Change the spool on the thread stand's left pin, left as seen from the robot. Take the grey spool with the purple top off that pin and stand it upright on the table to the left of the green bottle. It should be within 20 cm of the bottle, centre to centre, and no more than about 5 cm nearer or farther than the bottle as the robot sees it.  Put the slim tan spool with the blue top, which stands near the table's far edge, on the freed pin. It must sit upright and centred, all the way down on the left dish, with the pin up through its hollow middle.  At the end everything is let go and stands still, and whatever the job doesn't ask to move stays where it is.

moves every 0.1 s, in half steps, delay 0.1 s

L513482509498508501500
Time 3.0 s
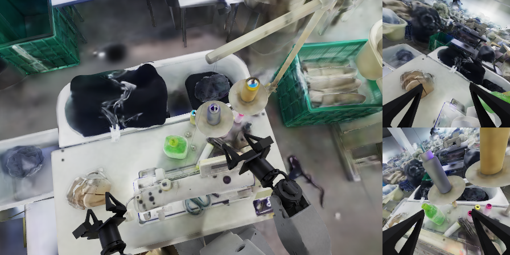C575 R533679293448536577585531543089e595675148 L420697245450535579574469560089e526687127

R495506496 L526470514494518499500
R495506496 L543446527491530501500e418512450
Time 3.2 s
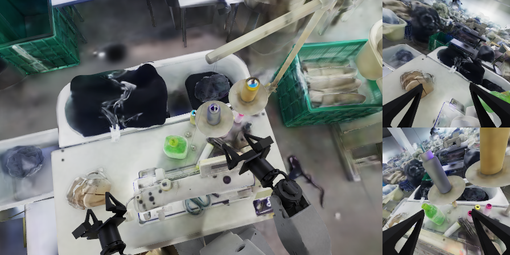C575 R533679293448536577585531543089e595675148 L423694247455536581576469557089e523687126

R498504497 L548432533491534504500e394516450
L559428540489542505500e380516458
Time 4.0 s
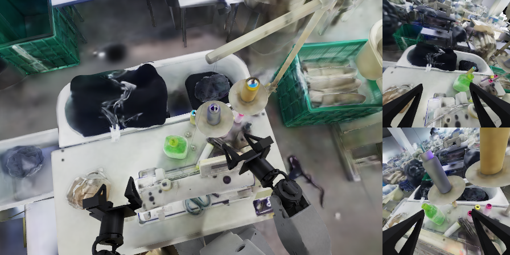C575 R533679293448536577585531543089e595675148 L447671263496544590596477516089e486692122

L546484530491528508500e325474491
L554482536489532509500e305462507
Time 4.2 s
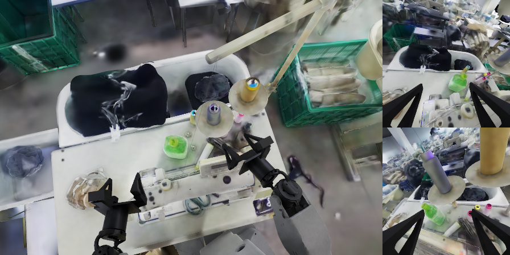C575 R533679293448536577585531543089e595675148 L450669265500545589597479510089e475691122

L554484536491532508500e322460519
L559486540492534510500e327456538
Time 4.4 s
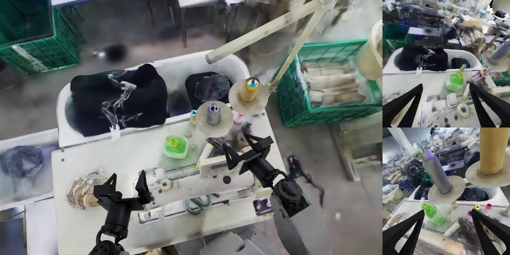C575 R533679293448536577585531543089e595675148 L456667268508546588598479502089e462689123

L561488546490536511500e333452555
L554490544492532510500e359454562
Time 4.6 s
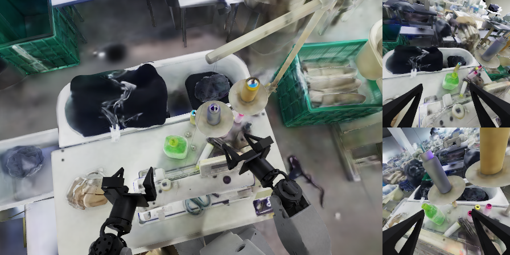C575 R533679293448536577585531543089e595675148 L461667271516549586598481493089e451686126

L554492546493532512500e374454574
L561494551493534512500e385454584
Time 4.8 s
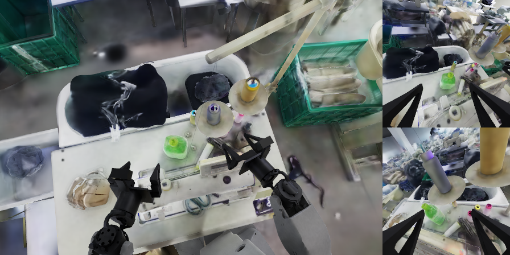C575 R533679293448536577585531543089e595675148 L466666274522550584597483485089e441683131

L557494549493532512500e400456586
L565496553495534510494e407454596
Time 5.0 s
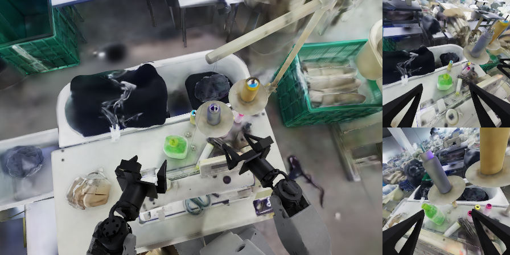C575 R533679293448536577585531543089e595675148 L471665278527552581596485477089e434680137

L569496555495536510494e413452606
L569498555495534510500e422450608
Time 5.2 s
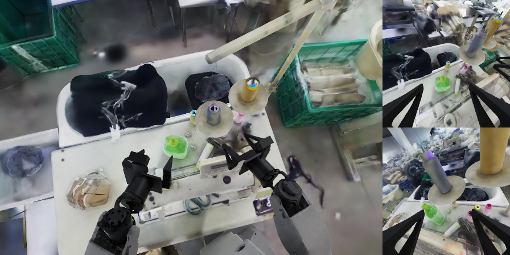C575 R533679293448536577585531543089e595675148 L476665281532553578594487470083e429678143

L574498559495536510500e426446617
L579496563495538510500e430442628
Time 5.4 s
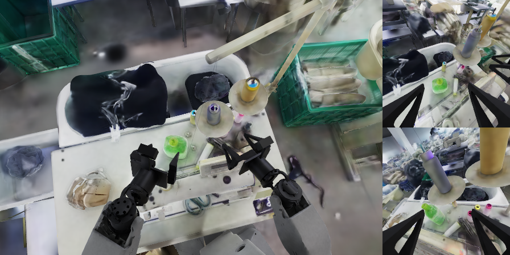C575 R533679293448536577585531543089e595675148 L481665285537555575592488463083e425675149

L577496560495538510500e436438627
L582494564496540512500e440432636
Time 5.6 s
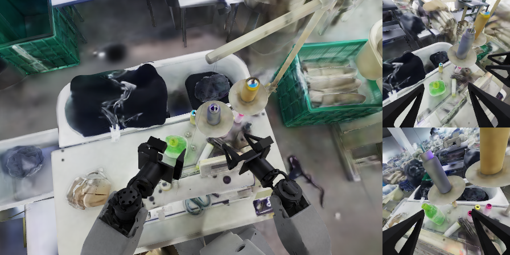C575 R533679293448536577585531543089e595675148 L486665288542556571589490456083e421672156

L587494568496542512500e447426646
L587494568496542512500e452422647
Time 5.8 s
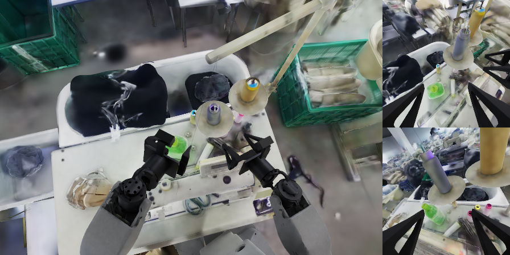C575 R533679293448536577585531543089e595675148 L491665291546558567586491449083e417668163

L592496572496542512495e462420651
L594500575499540513495e471416654
